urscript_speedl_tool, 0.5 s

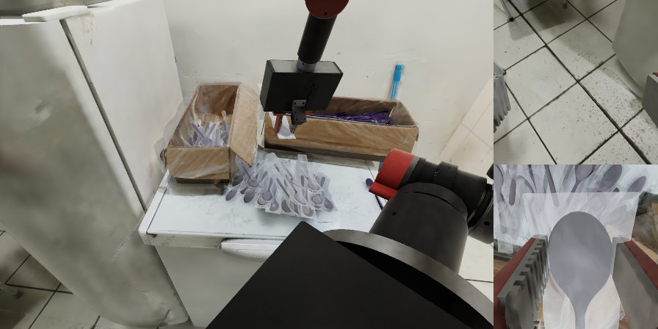R 86 297 484, -13 97 20, -98 -9 -20, 31. L -628 727 -6, -54 68 50, 70 3 72, 70. Base. Head -48 40. Camera 547, -1 64 77, 100 1 0

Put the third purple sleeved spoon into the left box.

speedl(in_tool([-0.133, 0.146, 0.040, 0.07, 0.06, 0.09]), a=5) # right
rq_move(157) # right
speedl(in_tool([0.000, 0.000, 0.000, 0.00, 0.00, 0.00]), a=5) # left
rq_move(0) # left
set_base([0.000, 0.000, -0.002])
set_head([0.00, 0.00])
